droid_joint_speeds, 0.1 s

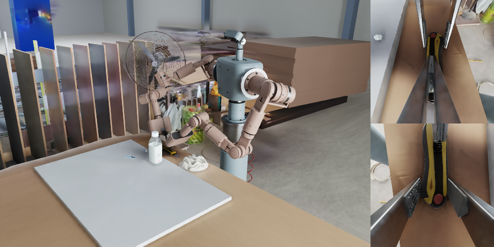R joints -30 70 22 -73 79 80 -59, 419 -142 18, -10 36 -93, 97 25 -1, 43. L joints -106 -100 150 -99 -16 71 8, 406 -74 40, 21 -67 -71, -95 -30 1, 0. Camera 948 1677 863, -32 -88 -34, -94 34 0

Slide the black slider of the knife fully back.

[0.00, 0.00, 0.00, 0.00, 0.00, 0.00, 0.00, 0.69, -0.11, -0.23, 0.01, 0.33, 0.03, -0.08, -0.01, 1.00]
